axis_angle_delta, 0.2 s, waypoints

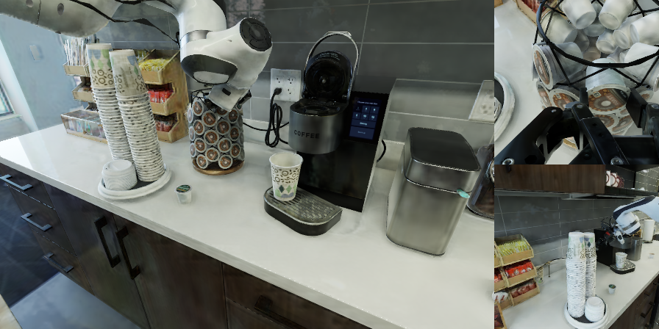R 760 -20 243, 43 67 -60, 85 -53 1, 43. Camera 167 -546 460, 71 52 -47, 58 -81 -2

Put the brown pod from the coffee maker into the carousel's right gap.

position: 0.1 0.0 -0.1; rotation: -0.88 0.45 -0.14 0.4; gripper: 6.8
